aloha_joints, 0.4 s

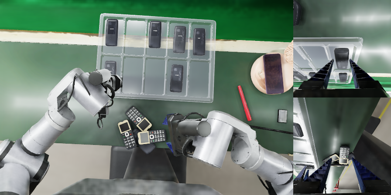R joints -14 -41 47 -138 -40 91 55, 136 -70 82, -5 24 -97, -97 -23 0, 67. L joints -16 28 -31 -112 19 88 -132, 327 155 26, 21 -3 -98, 1 100 -3, 55. Camera 218 5 854, 5 0 -100, 5 -100 0
[-0.273, 0.496, -0.547, -1.954, 0.334, 1.532, -2.312, 0.54, -0.248, -0.718, 0.817, -2.406, -0.703, 1.590, 0.956, 0.65]

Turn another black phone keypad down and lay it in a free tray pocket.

[-0.273, 0.496, -0.547, -1.954, 0.334, 1.532, -2.312, 0.53, -0.209, -0.728, 0.831, -2.420, -0.690, 1.547, 0.999, 0.66]
